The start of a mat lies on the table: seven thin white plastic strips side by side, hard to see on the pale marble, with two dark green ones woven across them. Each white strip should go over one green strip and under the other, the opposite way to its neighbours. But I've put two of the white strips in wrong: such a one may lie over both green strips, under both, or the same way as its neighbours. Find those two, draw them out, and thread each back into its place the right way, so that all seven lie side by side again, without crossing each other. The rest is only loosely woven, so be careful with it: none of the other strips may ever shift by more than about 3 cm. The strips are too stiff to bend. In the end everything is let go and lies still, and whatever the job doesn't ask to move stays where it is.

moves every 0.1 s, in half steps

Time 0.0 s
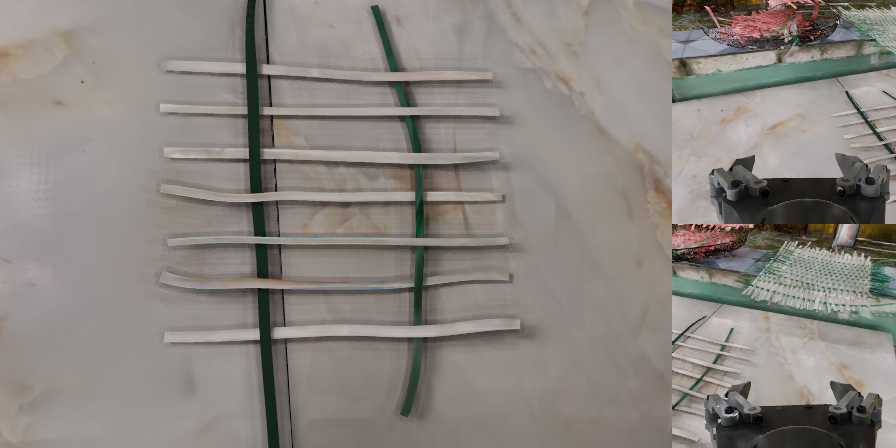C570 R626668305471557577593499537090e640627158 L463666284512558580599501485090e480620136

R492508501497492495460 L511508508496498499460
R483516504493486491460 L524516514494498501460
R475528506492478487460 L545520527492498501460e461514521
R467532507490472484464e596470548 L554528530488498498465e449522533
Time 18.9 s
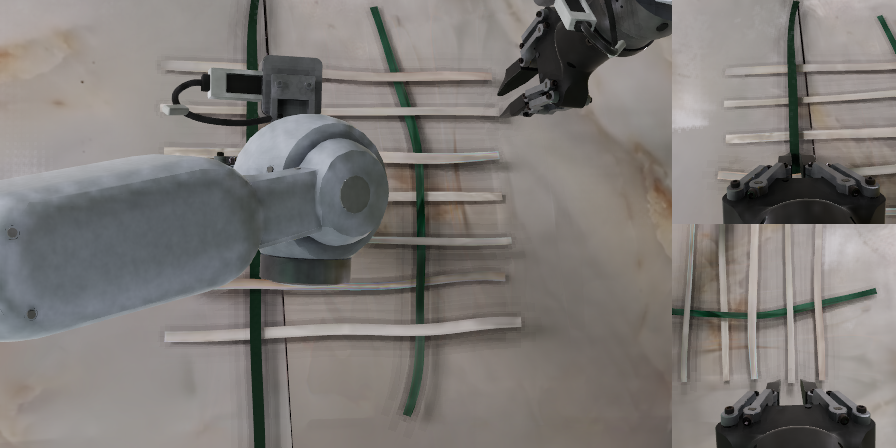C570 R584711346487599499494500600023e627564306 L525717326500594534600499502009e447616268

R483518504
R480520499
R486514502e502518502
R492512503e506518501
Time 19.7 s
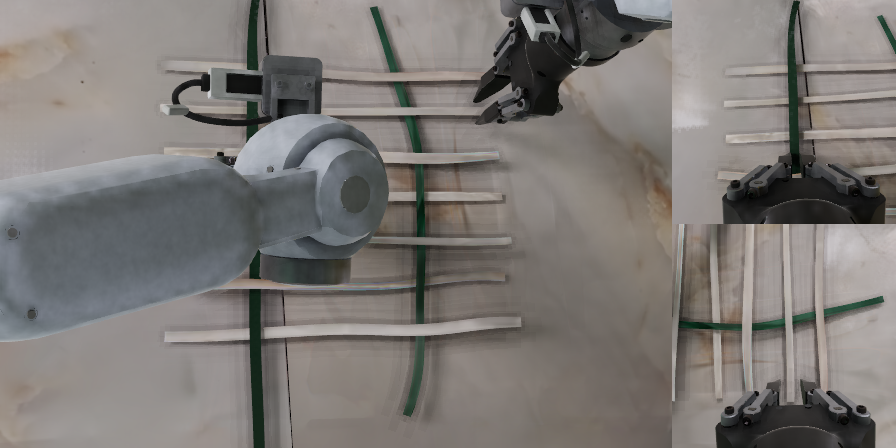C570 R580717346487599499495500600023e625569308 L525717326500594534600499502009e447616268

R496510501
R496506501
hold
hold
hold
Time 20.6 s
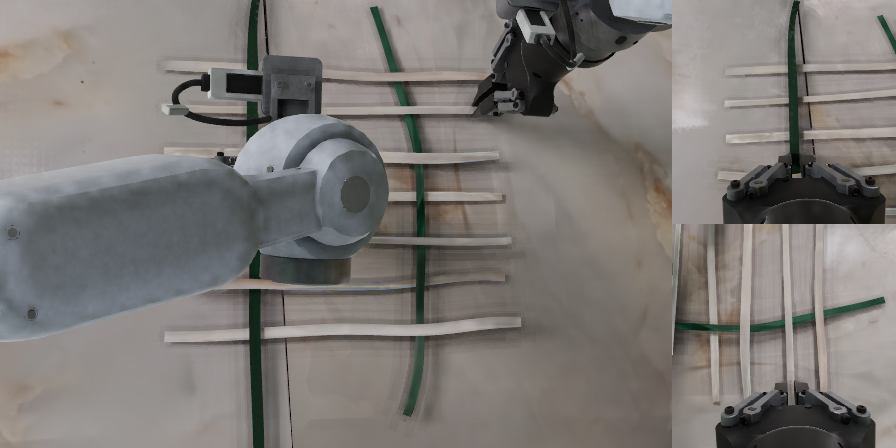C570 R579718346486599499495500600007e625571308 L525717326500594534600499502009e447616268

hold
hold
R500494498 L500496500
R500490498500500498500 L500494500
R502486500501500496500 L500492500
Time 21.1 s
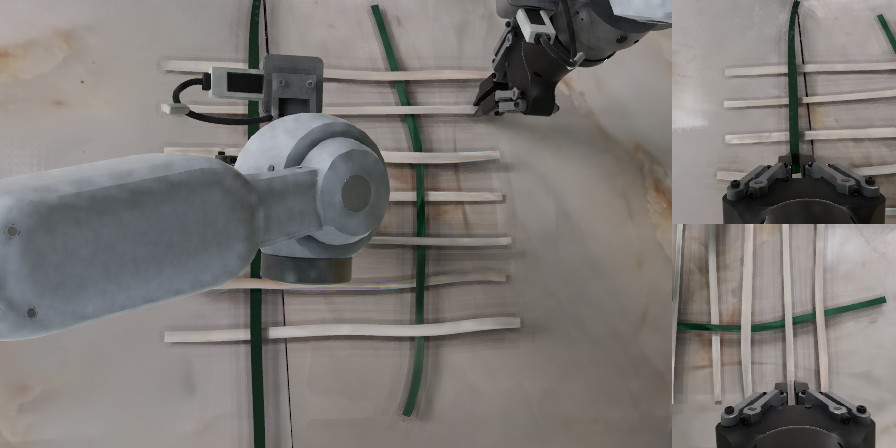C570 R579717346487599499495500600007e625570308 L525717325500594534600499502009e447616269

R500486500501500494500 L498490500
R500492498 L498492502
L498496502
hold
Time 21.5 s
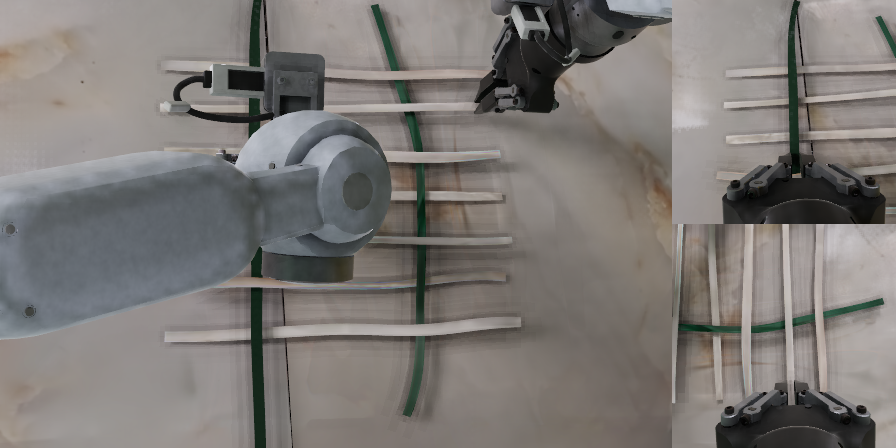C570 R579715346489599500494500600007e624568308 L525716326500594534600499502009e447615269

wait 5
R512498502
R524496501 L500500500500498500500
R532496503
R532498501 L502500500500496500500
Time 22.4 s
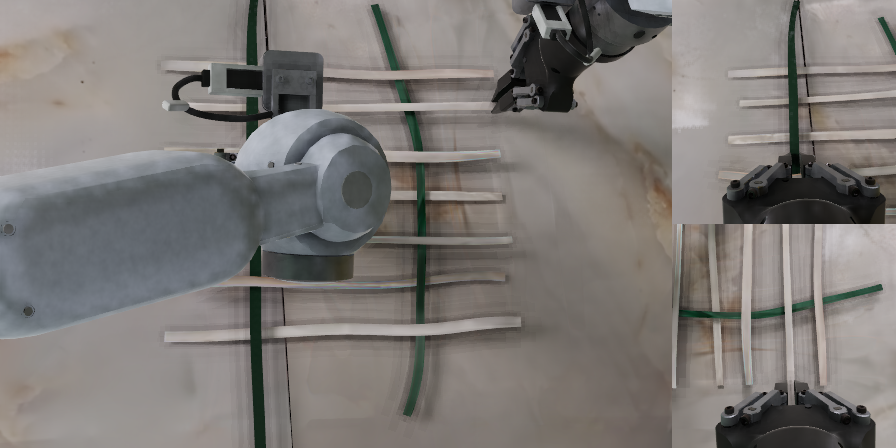C570 R583715346490599500495500600007e626567307 L525716326500594534600500502009e447615269

R548494503500500498500
R562492503499500496500
R570488504499500496500e545494484
R570488506501500496500e549494483
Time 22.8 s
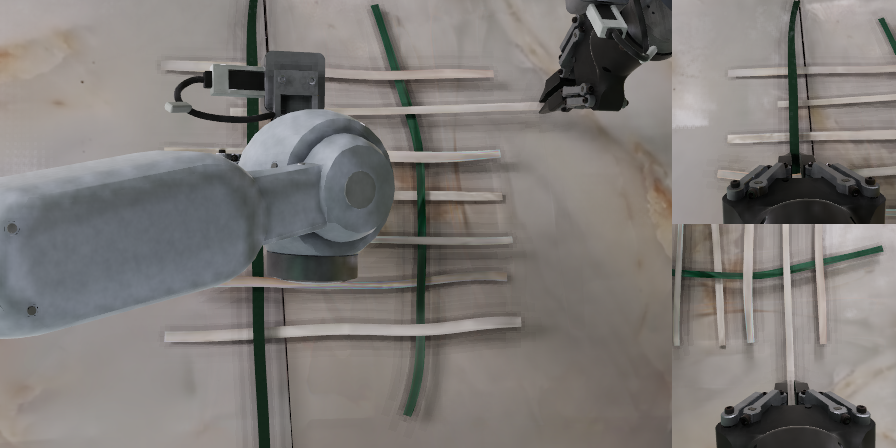C570 R597713347493600499495500600007e633565305 L525716326499594534600499503009e447616269

R562488505 L500504500
R554490502500500502500 L500506500
R542502502498500512500 L500508500e503494507
R530510502499500518500 L500510500e503494507
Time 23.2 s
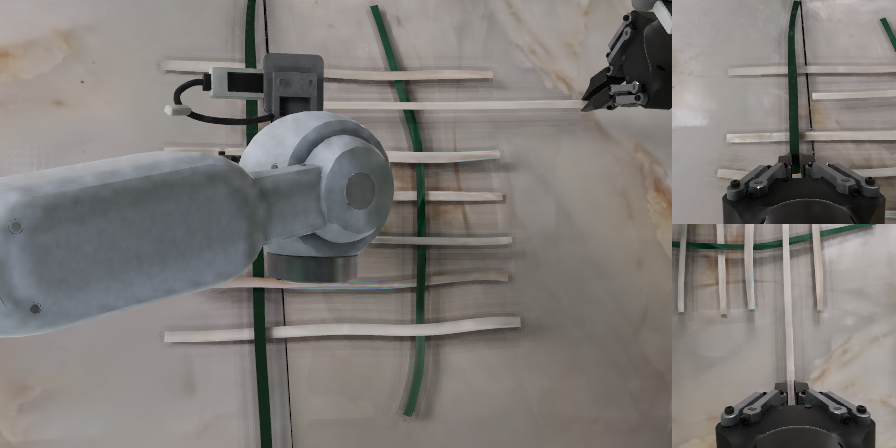C570 R606712347487599499495500600007e641565302 L525717326499594534600499504009e448616269

R502510502501502510500 L498506500
R474506498e506516501
R440504497500498502500e491516507
R426506493
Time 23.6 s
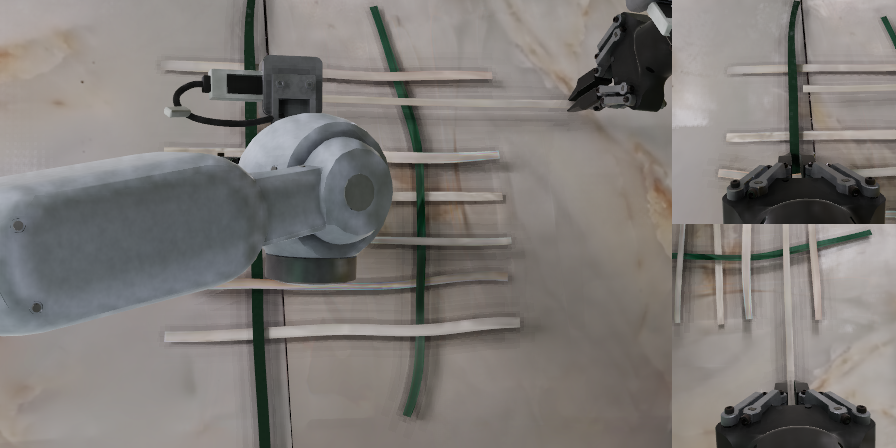C570 R601713347485599499496500600007e642568302 L525717326499594533600499504009e448615269

R446506494
R446504494499498504500
R446506496
R444504496
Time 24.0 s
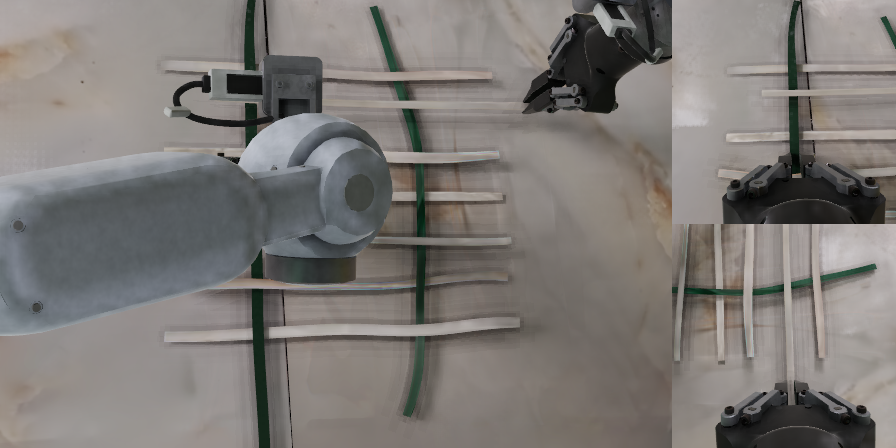C570 R590714346483599499495500600007e638570304 L525717326499594533600499504009e448615269

R456504498e491516505
R466506497e495518503
R468506497
R476506501
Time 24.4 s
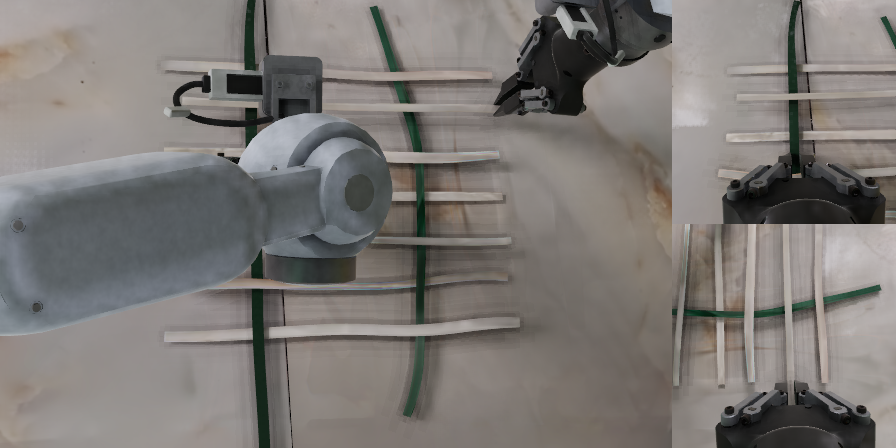C570 R583715346483599499495500600007e636572305 L525717326499594533600499504009e448615269

R480504501
R486502502
R488504502
R490508503
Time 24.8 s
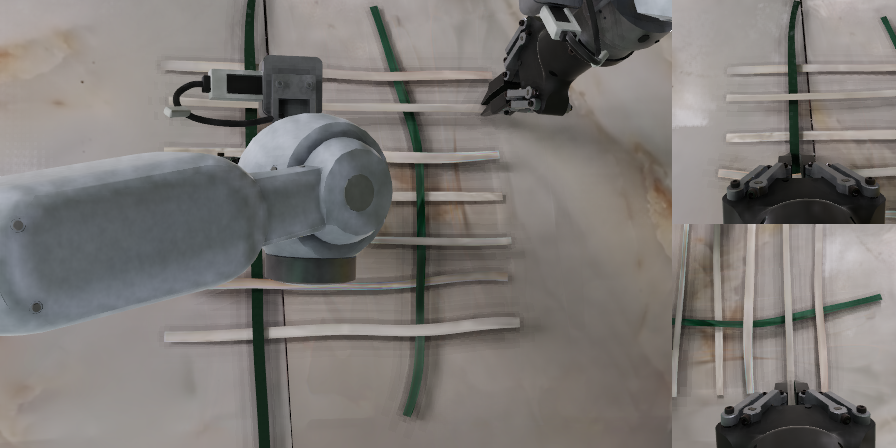C570 R581716346483599499495500600007e634573305 L525717326499594533600499504009e448615269

R492510501
R490510503 Le503492507
R492506503 Le503492508
R496504501
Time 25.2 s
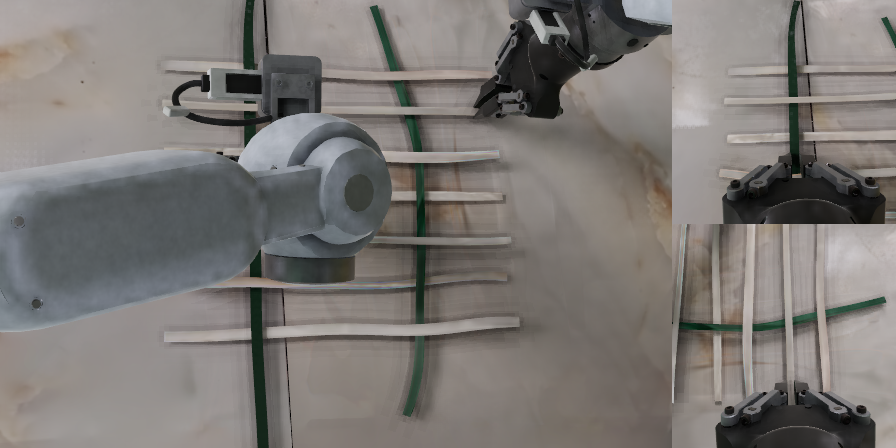C570 R580718345483599499495500600007e633574306 L525717326499594534600500504009e448614270

hold
hold
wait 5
R498500500500500500516 L500500500500500500515
R498500500500500500516 L500500500500500500515
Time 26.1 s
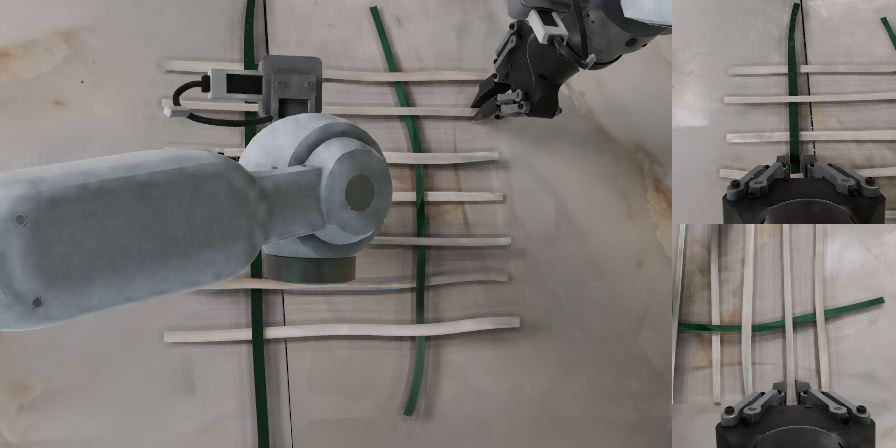C570 R579718346483598499495500600015e633575306 L525717326499594534600500504017e448614270

R500500500500500500512 L500500500500500500511
hold
hold
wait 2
R500474500 L500476500
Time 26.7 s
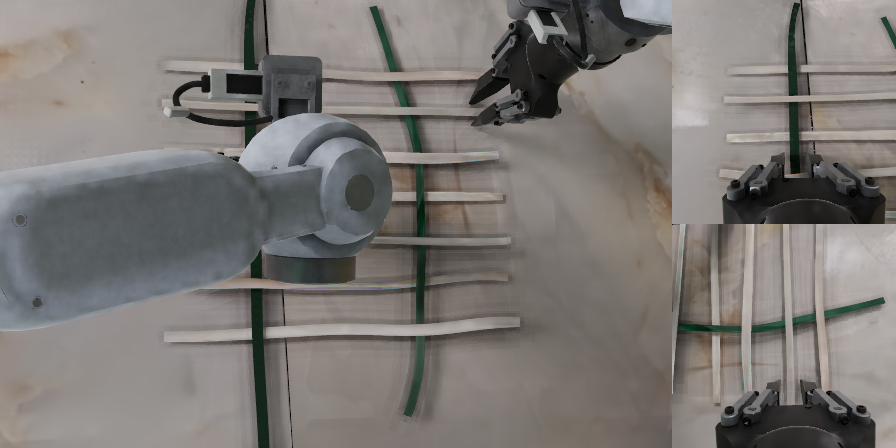C570 R579717346483599499495500600023e633574306 L525717325499594533600500504023e448613270

R500450500 L500450500
R497454495502512502500 L495452507500512502500
R492472487502522502500 L490468511500522502500
R489488476501528504500 L482484514497526504500
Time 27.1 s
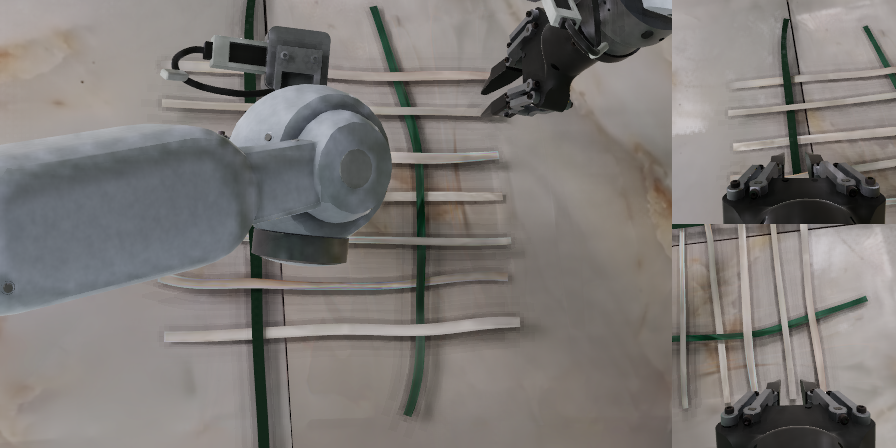C570 R579710345482598503507499600023e638570304 L524709326502595532600500493023e445608270

R483492479503532505500 L478494513497532504500
R486496474501534504500 L473496516497532504500
R482498471499532504500 L469500516497532506500
R484498473501532504500e513500494 L473498516497532506500
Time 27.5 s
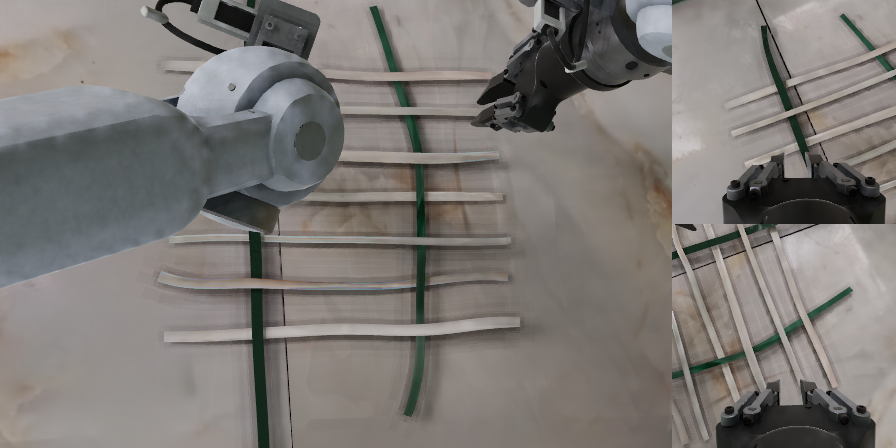C570 R576709342481598510533497594023e644572301 L521709329508596528595502468023e442602270

R483498475501532504500e507494497 L472500514497532506500
R488498474501532504500 L471498518497532504500e494446511
R487500476501532504500 L471500516497532504500e499438518
R486500472501532504500e502500498 L465498519499534508500
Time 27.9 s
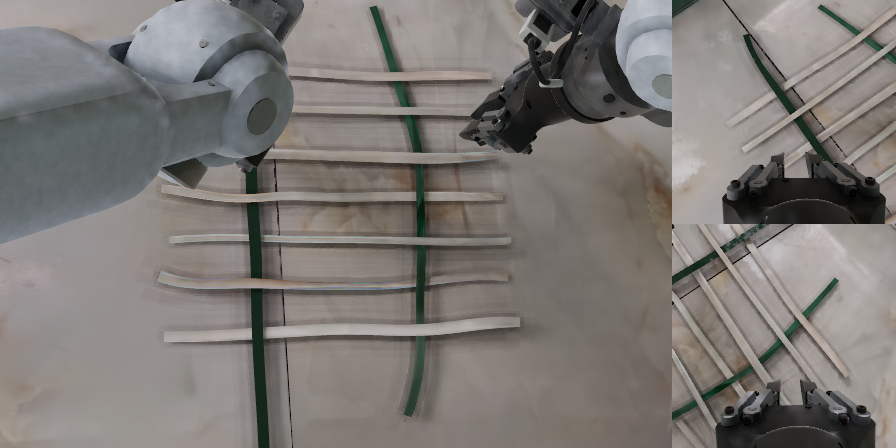C570 R575709339482597516553496585023e647573300 L517709331512596525586502448023e440594271

R484498473501532504500e493494503 L470500514497534508500
R487498476504532503500 L473498516497532506500e516436527
R485500476504532503500 L471498518497534506500e521438525
R482500473501532504500 L467500517497534506500
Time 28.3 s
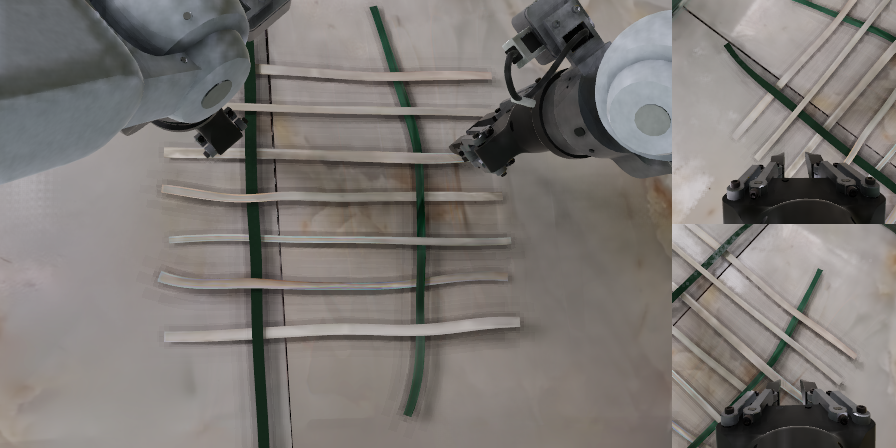C570 R572709334486596523575495566023e646575300 L513709334515597517567503425023e444582276

R483498475501534504500 L467500517497532506500
R485498478501534504500 L471498518497532506500e531450525
R483498475501532506500 L473498518499532506500e538446530
R483498477503532505500 L467498519499534508500
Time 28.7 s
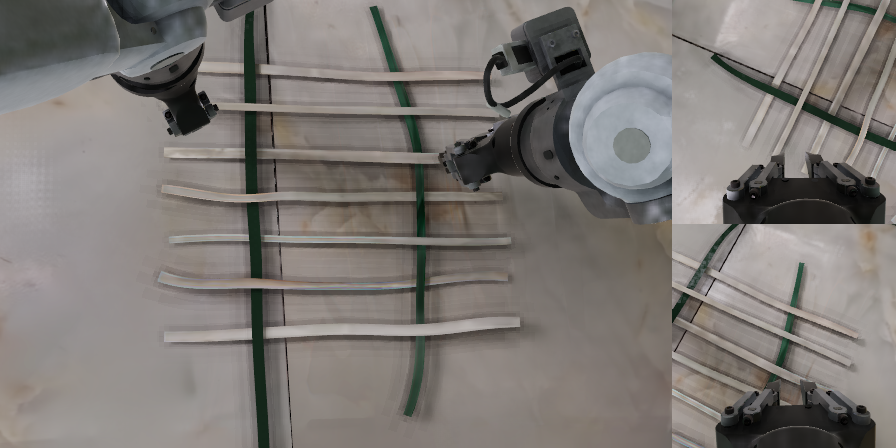C570 R570709331490595529590496544023e646579300 L508708336516598511546502411023e449573281

R485498476501534504500 L467502516497534506500
R481498475501532504500 L471500518497532506500
R483498479503530505500 L471500516497530506500e534476519
R486500482501518504500e500528498 L482498514499520504500e528480514
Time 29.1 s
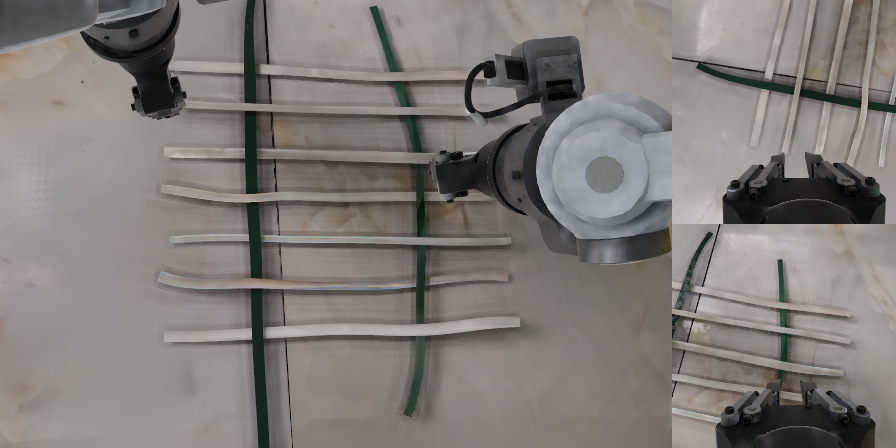C570 R567709327495595532597498523023e645584301 L504708339516599505525501403023e455569284

R490500484500514502500e502526498 L480500511499516504500
R491498491502518502500 L485500508499518504500
R488498488502518502500 L484500512499516504500
R490500486500514502500 L489500508500514502500
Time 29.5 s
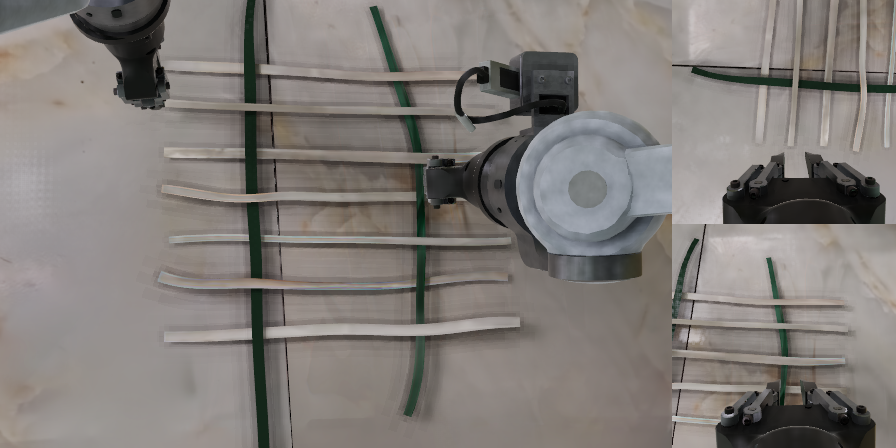C570 R566709325498594533599499510023e644588301 L502708340515599502513500401023e458567286

R490498488500514502500 L487500508500514502500
R492498489502516502500 L487500506498516502500
R489498490502512502500 L489500508500512502500
R495500491 L491500507
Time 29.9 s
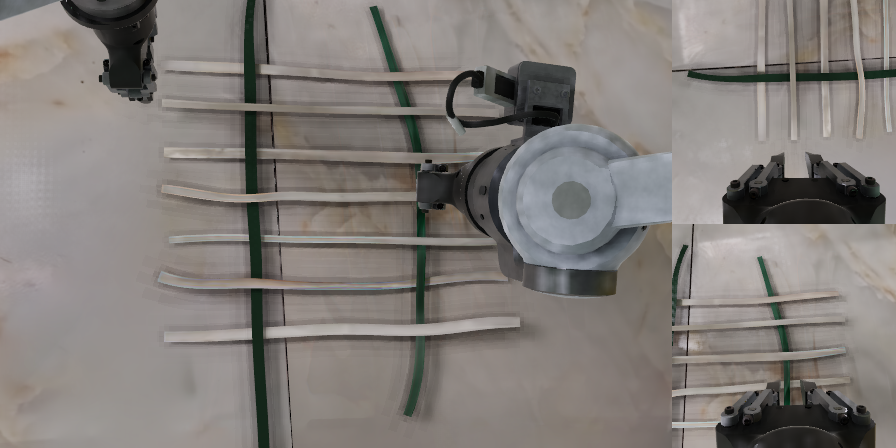C570 R565709323500594534600499501023e643590301 L500708341514599500504500400023e460567287

R496498497 L496500501
hold
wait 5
R500510512 L518510501500502500500
R501520524 L534518503
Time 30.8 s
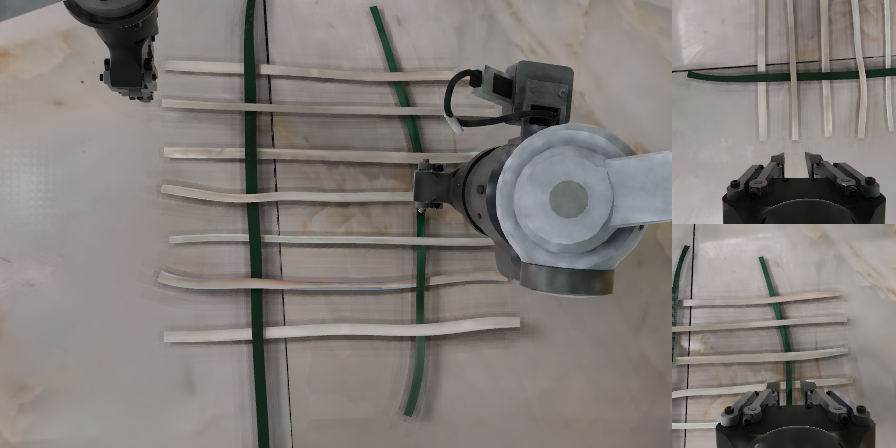C570 R565709324500594534600500501023e643590301 L500709342513599500503500400023e461567287

R501518520 L530516500
R502518512 L522514501500502500500
R499522508 L520518503
R503522508 L524520501
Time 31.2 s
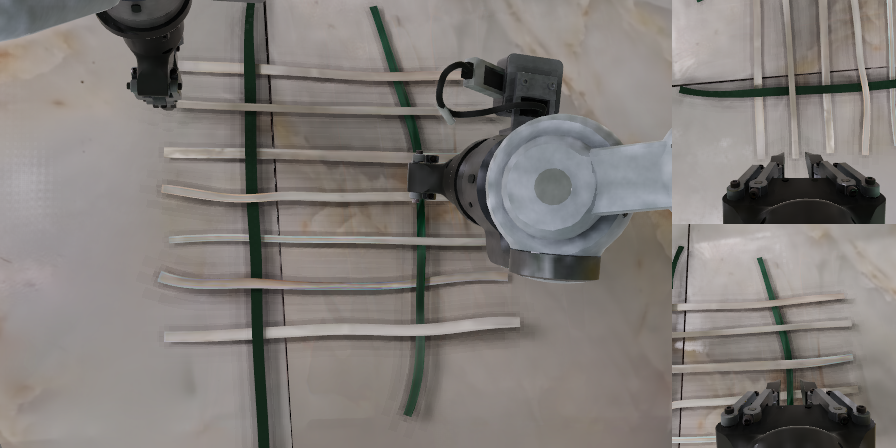C570 R565713327500594534600500500023e641593302 L506713342513599500501500400023e464571289

R503516507500498500500 L518514503
R501514504 L514512502e496520499
R502514502 L510512501e492520499
R502514500 L508512499
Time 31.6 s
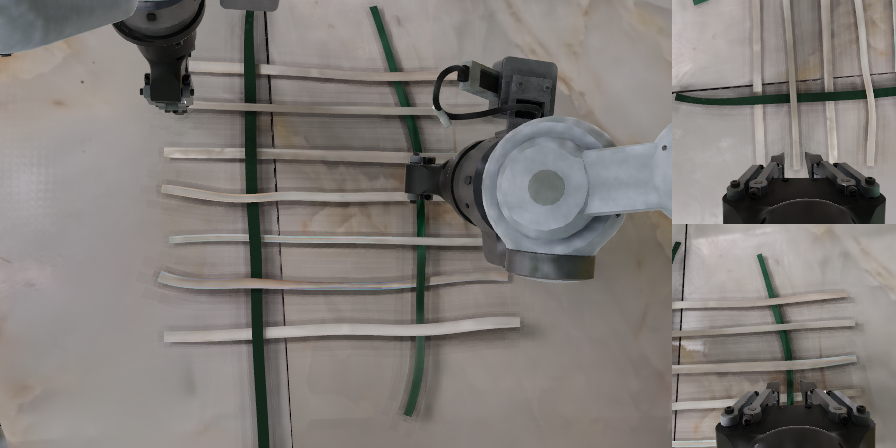C570 R565716327499594534600500501023e641594302 L508715342513599500501500400023e465574290

R502514502 L506512501
R502514502e503516496 L508512499
R502512502e503516496 L508512499
R504508501 L506506501
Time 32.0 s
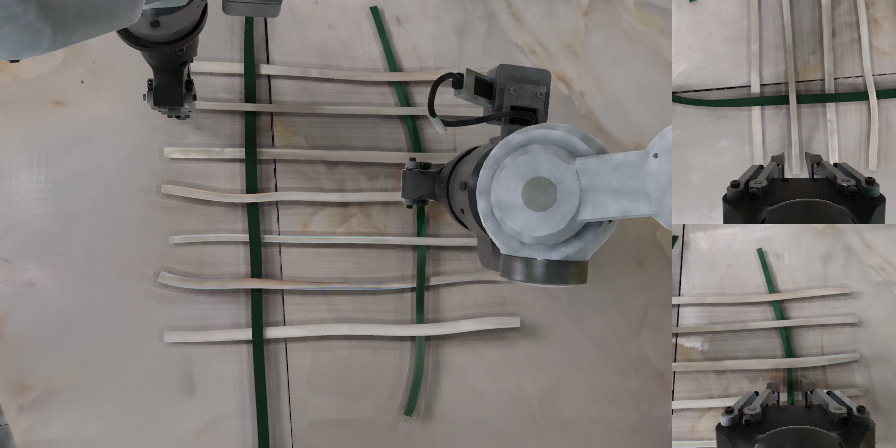C570 R564718327499594534600500501023e641596301 L508717341513599500501499400023e465576290

R503502505 L504502503
R501500504 L504500503
R502500502 L504500503
L504500501
L504500501
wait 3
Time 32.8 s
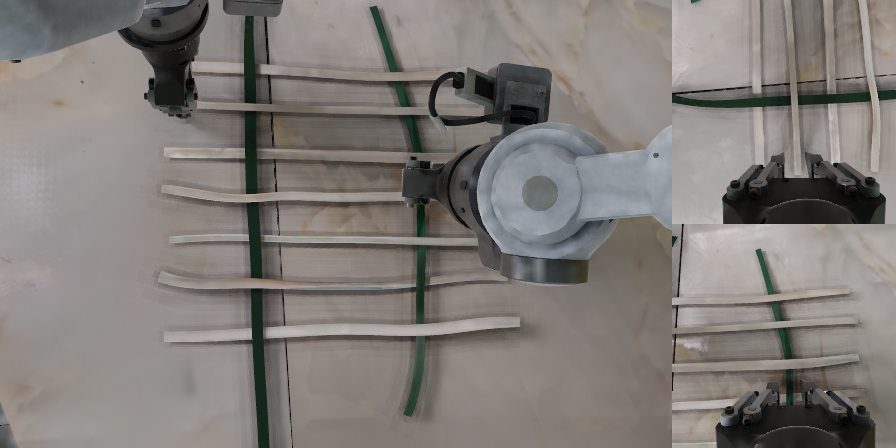C570 R565718327500594534600500501023e641596301 L509717342513599500501500400023e465576290

R500502500500500500483 L502500500500502500482
R500502500500500500483 L500500498500502500482
R500500500500500500490 L500500498500500500490
hold
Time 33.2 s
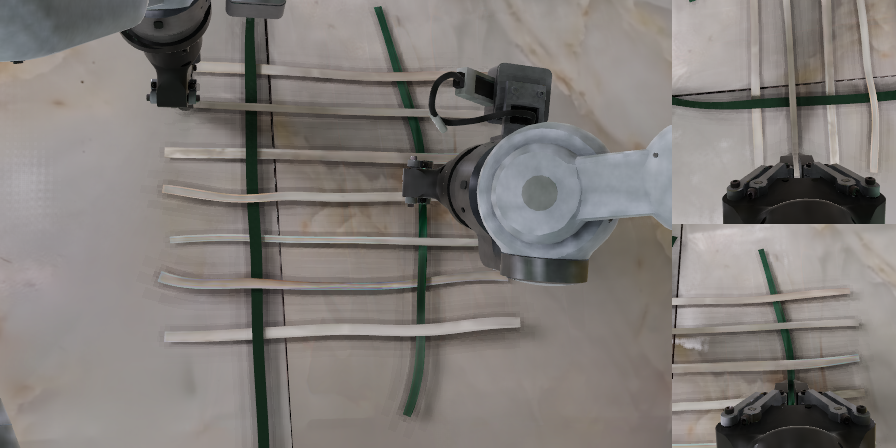C570 R565718327500594534600500501007e641596301 L509717342513599500501500400006e465576290

hold
hold
R500496500 L498494500
R498492500 L500488500
R498490500 L500484502
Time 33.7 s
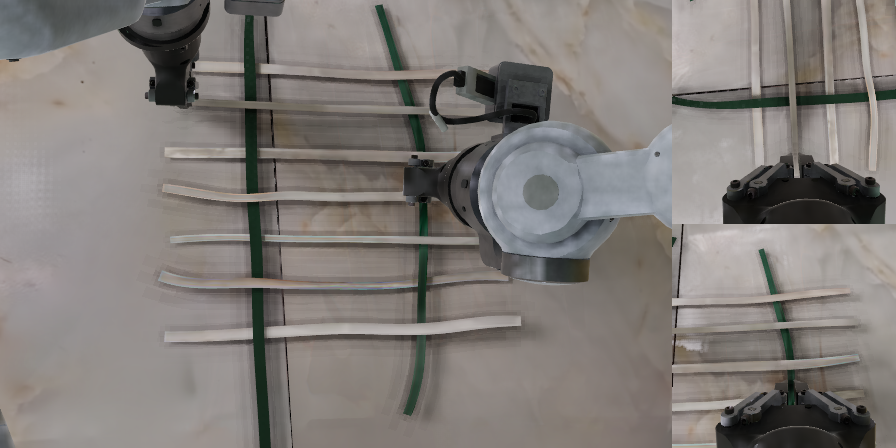C570 R565717328500594534600500501007e641596301 L509716342513599500501500400006e465575290

R498490498 L500484500500500498500
R500492498 L500490498
R500496500 L502496498
L504500499
